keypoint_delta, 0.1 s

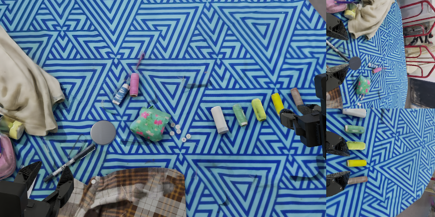R 304 1010 359, -14 81 57, 97 0 23, 31. L -224 913 201, 14 57 81, 99 0 -17, 50. Camera 1098, 0 94 34, 100 0 0

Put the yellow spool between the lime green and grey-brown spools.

R508488467492490509500490512 L500500500500500500500500500
